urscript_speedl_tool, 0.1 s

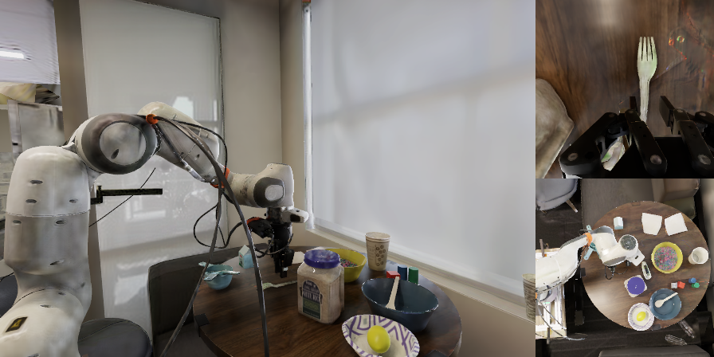R 36 359 817, 1 100 0, -41 0 91, 35. Camera 409, 0 7 100, 100 2 0

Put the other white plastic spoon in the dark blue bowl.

speedl(in_tool([0.000, -0.001, 0.072, 0.00, 0.00, 0.00]), a=5)
rq_move(152)
